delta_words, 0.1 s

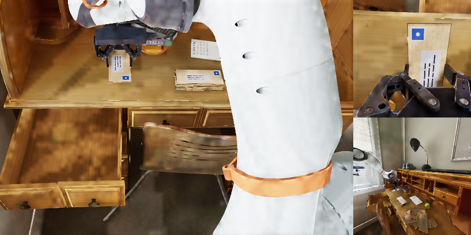R -110 646 753, 1 100 0, -99 1 -14, 69. Camera 713, 9 76 64, 99 -11 0

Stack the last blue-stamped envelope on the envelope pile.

R right 30 up 1 away 1 ccw 8 close 29
